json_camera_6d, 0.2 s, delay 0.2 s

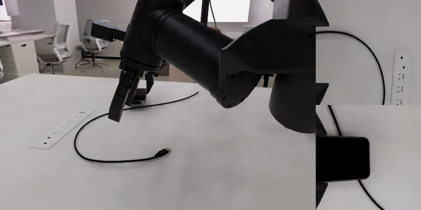R -86 -45 992, 1 100 3, -100 1 -2, 79. L -96 21 612, -35 84 41, 16 -38 91, 92. Camera 362, 0 -93 -37
{"right": {"position": [-0.086, -0.045, 0.992], "rotation": [0.024, 0.027, -0.999, -1.000, 0.011, -0.024], "gripper": 0.079}, "left": {"position": [-0.096, 0.021, 0.612], "rotation": [-0.925, -0.381, -0.001, 0.157, -0.382, 0.911], "gripper": 0.092}}

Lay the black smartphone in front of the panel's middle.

{"right": {"position": [-0.107, -0.029, 0.947], "rotation": [-0.045, 0.022, -0.999, -0.999, -0.024, 0.045], "gripper": 0.066}, "left": {"position": [-0.082, 0.037, 0.611], "rotation": [-0.963, -0.250, -0.095, 0.011, -0.393, 0.919], "gripper": 0.087}}
